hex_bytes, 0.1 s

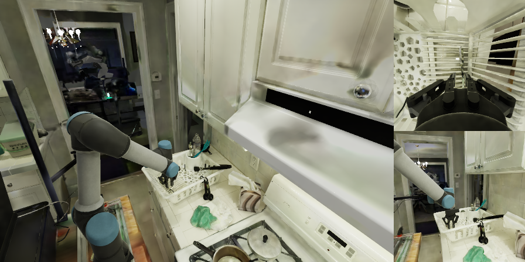R -175 865 954, 4 100 -6, -81 0 -58, 24. Camera 917, 0 45 89, 100 0 0

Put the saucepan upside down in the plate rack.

8018007E7800800800B6A
